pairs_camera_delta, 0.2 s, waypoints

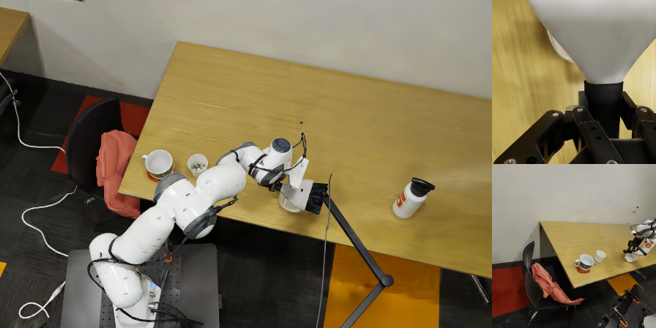R 128 91 1972, 2 46 89, -37 83 -43, 36. Camera 1928, 0 -45 -89

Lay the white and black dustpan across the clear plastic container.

position x=+0 y=+12 z=+18 rotation rx=+0.2 ry=+1.6 rz=+1.0 grip=-36
